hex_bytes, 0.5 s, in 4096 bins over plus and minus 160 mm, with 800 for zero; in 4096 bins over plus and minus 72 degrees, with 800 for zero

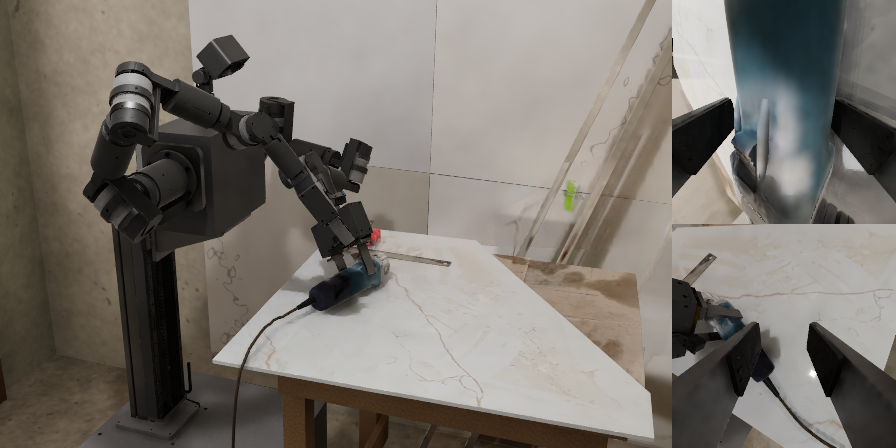R 18 597 1568, 57 81 11, 18 0 -98, 38. L 55 758 1717, 36 79 -50, -59 60 54, 78. Camera 806, 0 34 94, 100 0 0

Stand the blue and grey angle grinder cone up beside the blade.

80080080080080080090780280F80F7F98008007B0
